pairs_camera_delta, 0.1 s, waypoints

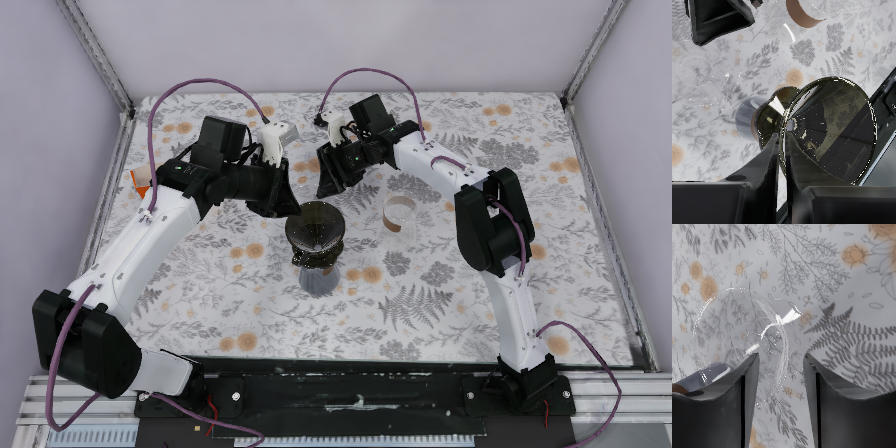R -22 -79 1033, -74 24 63, 50 -43 75, 37. L -72 -31 860, 72 2 69, 65 33 -69, 3. Camera 953, -2 -49 -87

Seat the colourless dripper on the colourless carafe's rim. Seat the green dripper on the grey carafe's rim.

R: position x=-10 y=-2 z=+8 rotation rx=+1.1 ry=+0.4 rz=+0.9 grip=+1 | L: position x=-4 y=+6 z=+5 rotation rx=+0.3 ry=-0.8 rz=-0.8 grip=-3
